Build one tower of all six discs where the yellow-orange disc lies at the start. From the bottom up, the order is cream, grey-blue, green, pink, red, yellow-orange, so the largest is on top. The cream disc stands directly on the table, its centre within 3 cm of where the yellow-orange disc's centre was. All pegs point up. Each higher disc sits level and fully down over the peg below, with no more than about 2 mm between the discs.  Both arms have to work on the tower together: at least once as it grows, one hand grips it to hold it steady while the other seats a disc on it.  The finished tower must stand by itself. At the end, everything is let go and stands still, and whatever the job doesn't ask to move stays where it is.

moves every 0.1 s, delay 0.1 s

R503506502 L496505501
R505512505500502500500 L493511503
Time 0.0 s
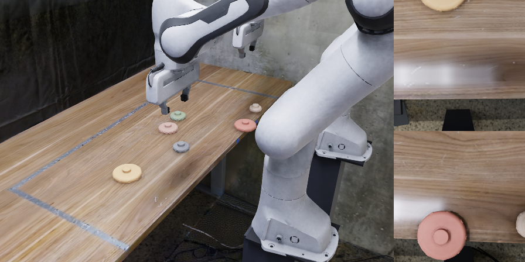C529 R542615596500600499549501587078e641527539 L481616490502600498552500585078e577527431

R511525509500504500500 L485521506
R515536514500506500500 L479532508500499500500
R519545516500508500500 L475541509
R520548517500509499500 L473545508
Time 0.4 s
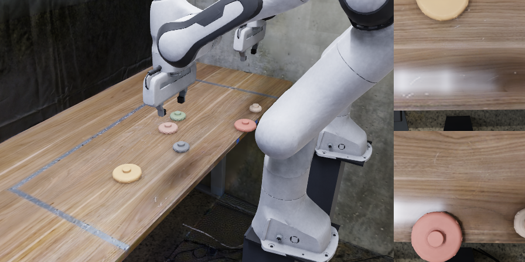C529 R545622599499600499553502584078e639527539 L477620492500600500552500585078e572525435

R520548517501510499500 L471547508499498498500
R520547517501511499500 L470546508
R520547517501512499500 L468544509499498499500
R520547517501512498500 L467543509
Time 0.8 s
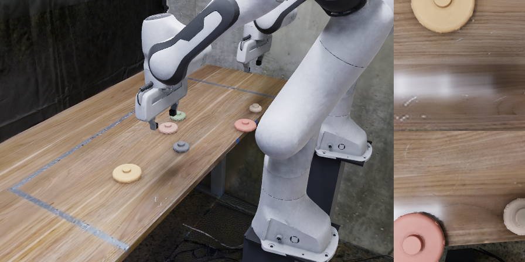C529 R551634604499600499562502579078e633524542 L470632495500600500551500586078e559522442

R520547516501512498500 L467543509499498499500
R519548516501512498500 L467544509499498499500
R519548516501511498500 L467544510499498499500
R519548516500510498500 L467545510499498500500
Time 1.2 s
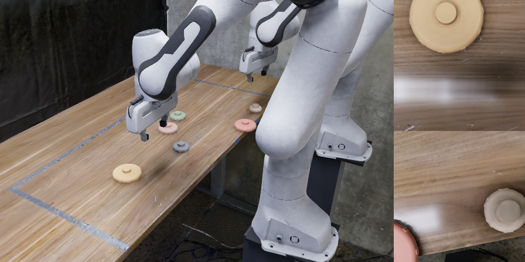C529 R555645608499600500569501572078e626522547 L464641497500600500550500587078e546521450

R519548516500509498500 L467545510
R518545515500508498500 L469543509499498499500
R514537511500506498500 L474535507
R510529508500504499500 L477531506
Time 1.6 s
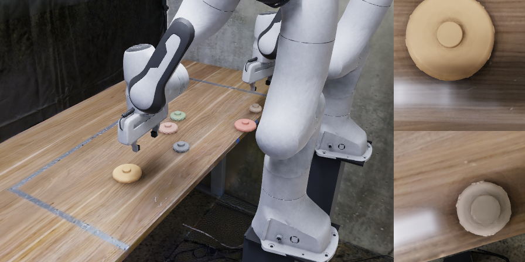C529 R561658613499600500576501566078e614521557 L456653500500600500549500587078e532524458

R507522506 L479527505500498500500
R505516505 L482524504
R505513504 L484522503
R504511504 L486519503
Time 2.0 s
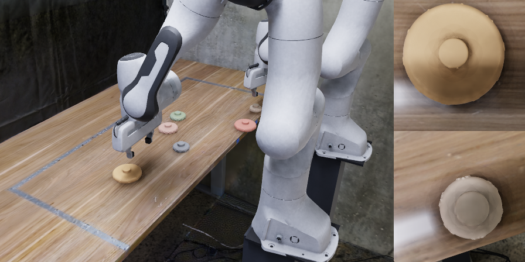C529 R563663614499600500577501564078e609521563 L451659502500600500549500587078e524526462

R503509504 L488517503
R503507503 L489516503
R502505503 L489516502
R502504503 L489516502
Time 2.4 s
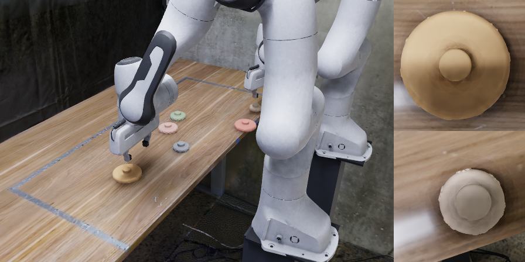C529 R563664614499600500577500563078e608522564 L450661503500600500549500587078e521528464

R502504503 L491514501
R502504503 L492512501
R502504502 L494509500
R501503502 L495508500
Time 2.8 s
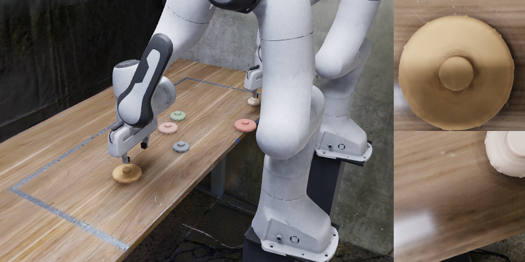C529 R563664615499600500577500563078e607522565 L448663503500600500548500587078e519529465

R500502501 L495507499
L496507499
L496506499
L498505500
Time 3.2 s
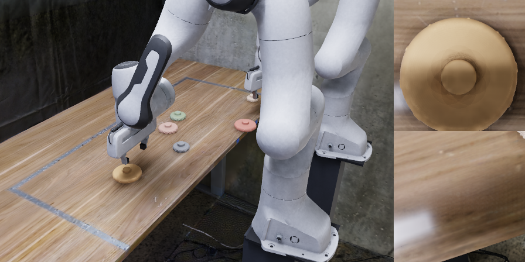C529 R563665615500600500577500564078e606522566 L447664503500600500548500588078e518530466

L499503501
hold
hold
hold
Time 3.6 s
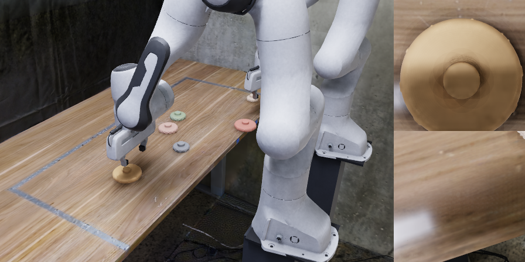C529 R563665615500600500577500564078e606522566 L447665503500600500547500588078e516530466

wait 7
R500499506
R500499512500501500500
R500499523500504500500
R499500533499506499500
R499502539499508499500
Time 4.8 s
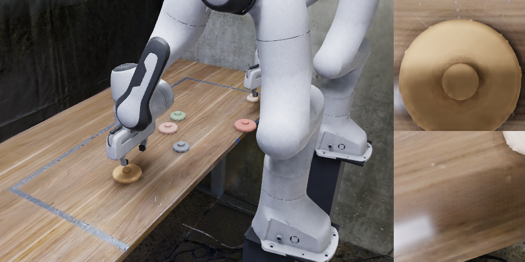C529 R563664619499600501578500562078e606522567 L447665503500600500548500588078e516530466

R499505539498508498500
R498506530497507498500
R498507525497506498500
R497507521497505498500
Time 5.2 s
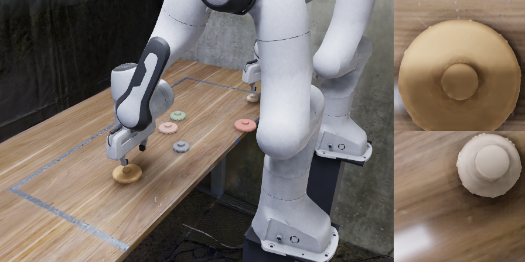C529 R564663630499600503582499557078e604523571 L447665503500600500548500588078e516530466

R497506518497504499500
R497505515496504499500
R497505513496504499500
R498504508497503499500
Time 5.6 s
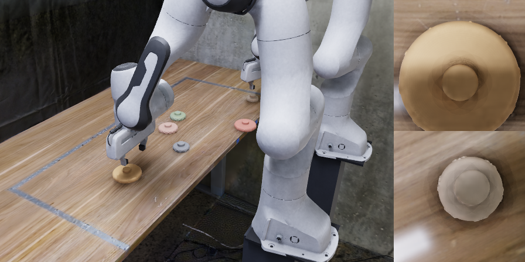C529 R563664636499600503585499553078e601524574 L447665503500600500548500588078e517530466

R498504507497502499500
R498504507497502499500
R498504508497502499500
R498503509497501500500
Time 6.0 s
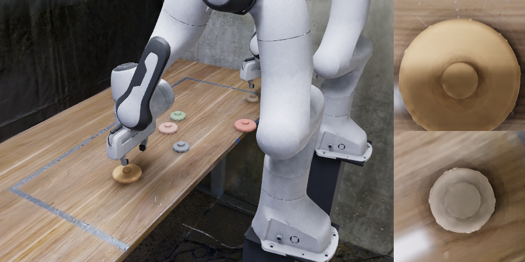C529 R563664638500600503585499552078e600525576 L447665503500600500548500588078e517530466

R498504506497501500500
R498504503497501500500
R498504500497501499500
R498503499497501499500
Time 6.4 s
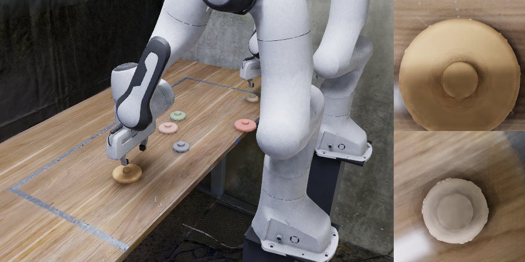C529 R563664640500600503585499552078e600525576 L447665503500600500548500588078e517530466

R498503499497501499500
R497503499497501499500
R497503499
R497502499
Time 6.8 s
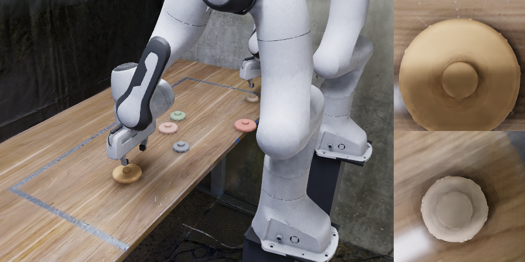C529 R564664640500600501586499552078e599525577 L447665503500600500548500588078e517530466

R497502499
R498501499
hold
hold
